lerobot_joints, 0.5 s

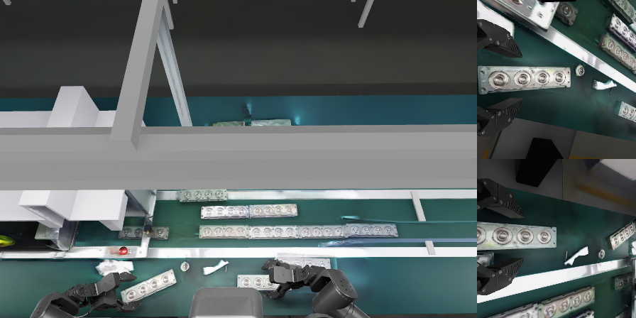R joints 33 -55 2 -153 5 44 62, 210 -127 50, 1 56 -83, 100 0 0, 77. L joints 84 47 56 -135 15 13 -55, 178 349 48, 19 -46 -87, -93 -38 -1, 78. Camera 54 -39 1281, 48 1 -88, 0 -100 -1
{"right_j1.pos": 33.2, "right_j2.pos": -54.9, "right_j3.pos": 2.5, "right_j4.pos": -152.9, "right_j5.pos": 5.5, "right_j6.pos": 44.1, "right_j7.pos": 62.4, "right_grip.pos": 72, "left_j1.pos": 84.0, "left_j2.pos": 47.2, "left_j3.pos": 56.1, "left_j4.pos": -134.7, "left_j5.pos": 15.2, "left_j6.pos": 12.9, "left_j7.pos": -55.4, "left_grip.pos": 72}

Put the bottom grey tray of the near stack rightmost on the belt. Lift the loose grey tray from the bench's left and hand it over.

{"right_j1.pos": 33.6, "right_j2.pos": -54.9, "right_j3.pos": 2.6, "right_j4.pos": -153.0, "right_j5.pos": 5.7, "right_j6.pos": 44.3, "right_j7.pos": 62.3, "right_grip.pos": 72, "left_j1.pos": 84.0, "left_j2.pos": 47.3, "left_j3.pos": 56.1, "left_j4.pos": -134.7, "left_j5.pos": 15.2, "left_j6.pos": 12.8, "left_j7.pos": -55.4, "left_grip.pos": 73}
